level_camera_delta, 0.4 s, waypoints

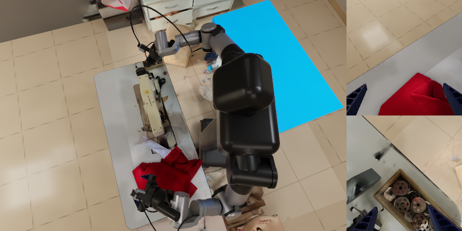R -175 1050 700, -45 86 23, 45 0 89, 70. L -183 921 -118, -77 59 24, 31 2 95, 103. Camera 1123, 0 96 27, 100 0 0

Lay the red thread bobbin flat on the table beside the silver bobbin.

R498500496500507499500
